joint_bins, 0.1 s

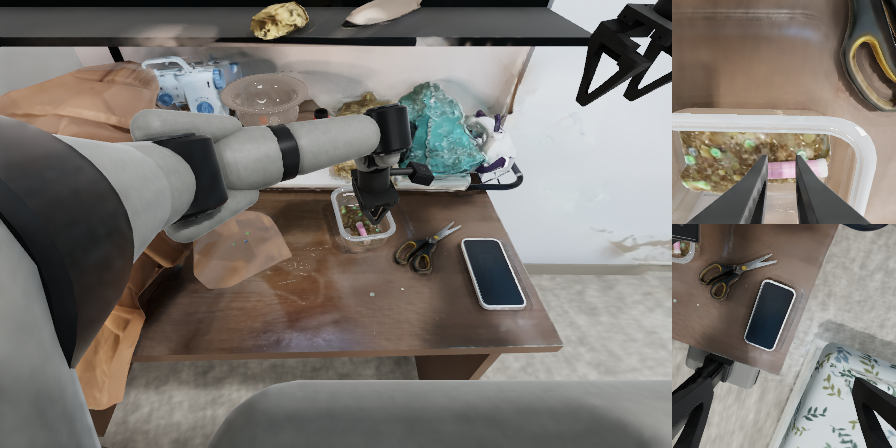R joints -94 57 -62 -83 57 89 -46, 477 -298 339, 13 14 -98, 35 -93 -9, 89. L joints -58 9 -64 -78 0 66 -58, 539 -24 52, 3 -10 -99, -98 -20 -1, 18. Torso joints 579. Base. Camera 62 58 527, 69 -1 -72, 0 -100 1

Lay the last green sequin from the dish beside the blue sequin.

128 128 128 128 128 128 128 252 129 127 128 129 127 128 128 50 128 128 128 128
